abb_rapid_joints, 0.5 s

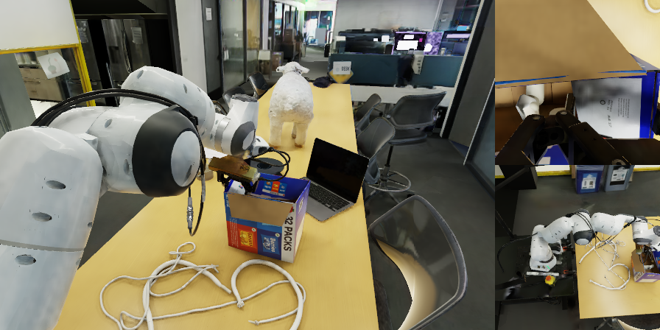R joints 0 43 -1 -75 10 126 -4, 773 20 186, 12 14 -98, 3 99 15, 67. Camera -7 -272 706, 85 27 -44, 30 -95 -1
MoveAbsJ [-0.2,43.2,-0.8,-75.4,10.1,125.9,-4.1], vmax, fine, tool0;
g_MoveTo 67.3;

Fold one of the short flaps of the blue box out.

MoveAbsJ [0.8,43.3,-1.0,-75.4,8.2,125.8,-2.7], vmax, fine, tool0;
g_MoveTo 87.9;
